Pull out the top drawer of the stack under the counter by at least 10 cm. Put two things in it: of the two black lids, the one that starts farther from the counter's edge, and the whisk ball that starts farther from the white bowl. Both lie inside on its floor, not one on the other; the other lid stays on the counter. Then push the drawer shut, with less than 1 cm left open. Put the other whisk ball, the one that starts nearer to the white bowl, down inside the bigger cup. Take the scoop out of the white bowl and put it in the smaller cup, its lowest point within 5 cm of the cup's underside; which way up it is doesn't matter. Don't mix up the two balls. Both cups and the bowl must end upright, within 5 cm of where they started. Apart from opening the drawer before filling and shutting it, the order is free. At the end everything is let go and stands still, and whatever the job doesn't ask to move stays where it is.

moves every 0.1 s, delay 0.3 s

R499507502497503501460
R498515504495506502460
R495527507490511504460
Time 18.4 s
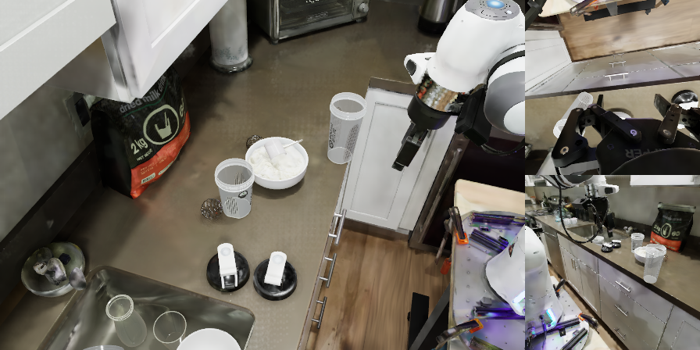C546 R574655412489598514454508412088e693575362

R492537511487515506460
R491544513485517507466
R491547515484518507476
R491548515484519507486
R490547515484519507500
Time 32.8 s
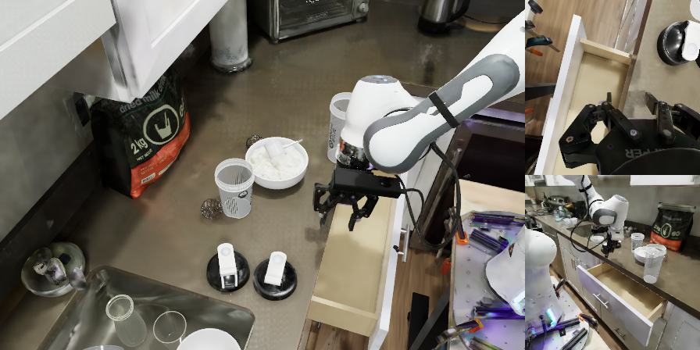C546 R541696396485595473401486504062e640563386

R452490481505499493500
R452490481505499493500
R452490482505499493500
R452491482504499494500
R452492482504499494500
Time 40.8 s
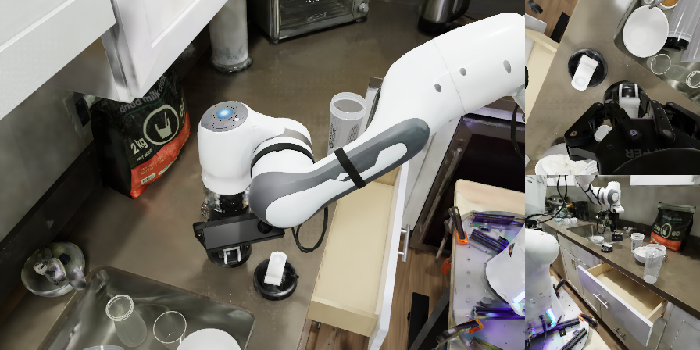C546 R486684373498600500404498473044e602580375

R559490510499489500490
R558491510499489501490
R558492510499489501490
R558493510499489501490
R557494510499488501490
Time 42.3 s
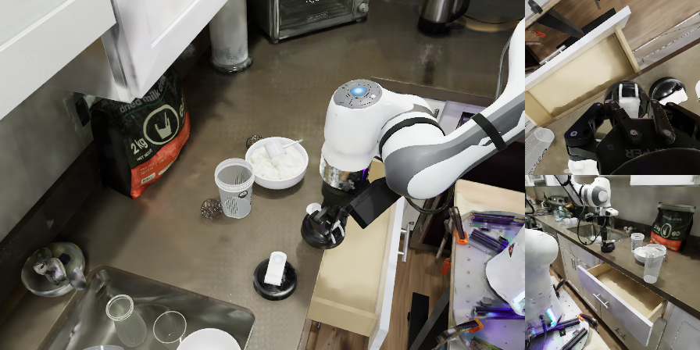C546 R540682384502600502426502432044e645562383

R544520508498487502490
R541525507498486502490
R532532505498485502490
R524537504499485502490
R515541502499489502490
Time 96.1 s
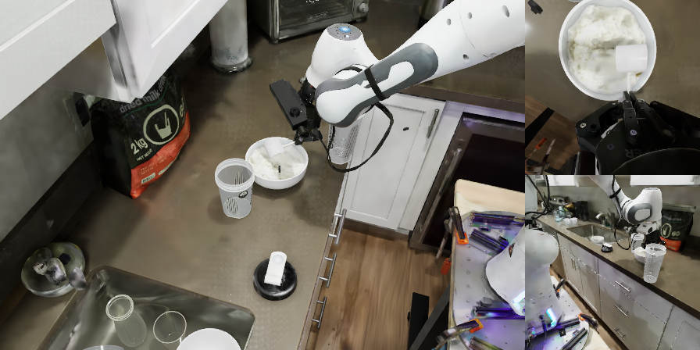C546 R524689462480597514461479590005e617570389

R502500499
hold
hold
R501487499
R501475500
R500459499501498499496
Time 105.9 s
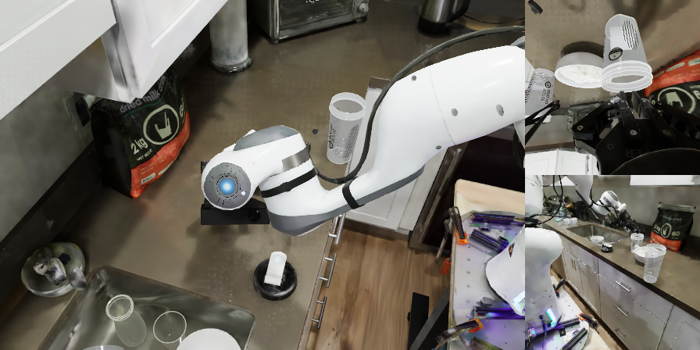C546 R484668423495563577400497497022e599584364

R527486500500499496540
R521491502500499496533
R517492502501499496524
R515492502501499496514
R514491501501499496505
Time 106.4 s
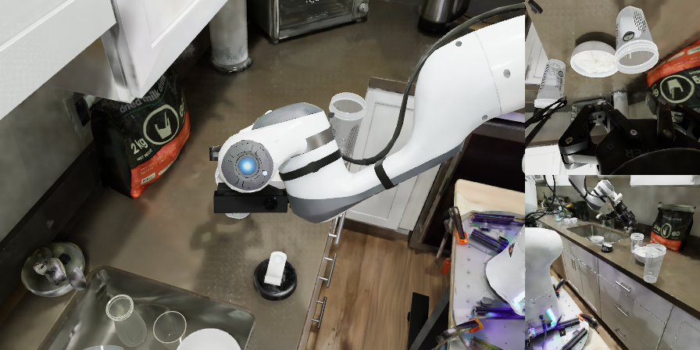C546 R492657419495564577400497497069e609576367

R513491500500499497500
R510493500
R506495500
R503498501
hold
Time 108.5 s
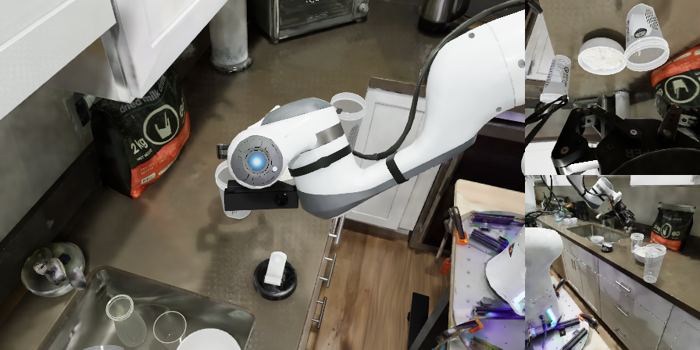C546 R496655420497564577400500496088e612574368

hold
hold
hold
hold
hold
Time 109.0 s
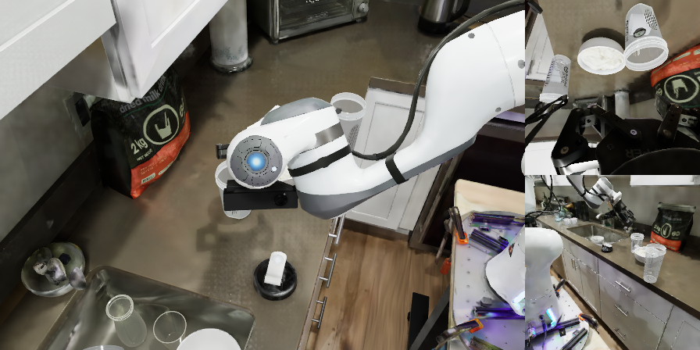C546 R496655420497564577400500496088e612574368

hold
hold
hold
hold
hold
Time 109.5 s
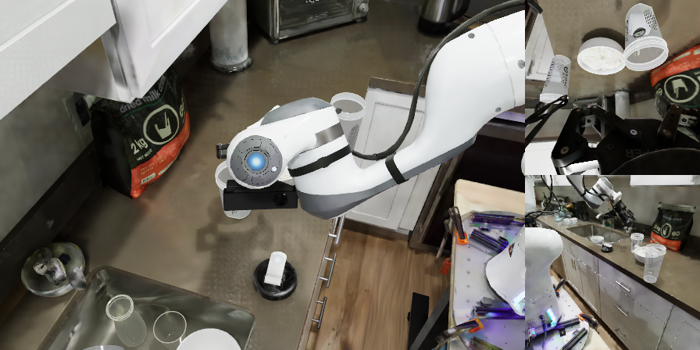C546 R496655420497564577400500496088e612574368

hold
hold
hold
hold
hold
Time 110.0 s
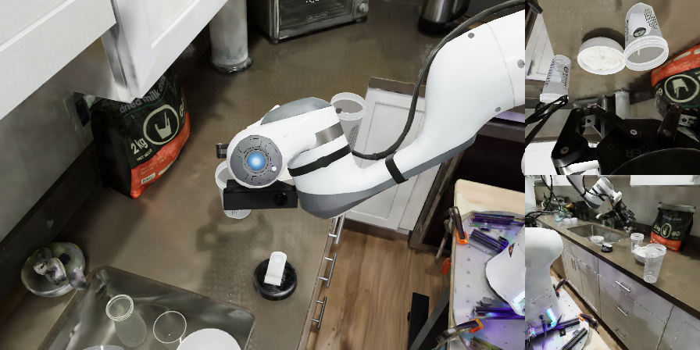C546 R496655420497564577400500496088e612574368

done
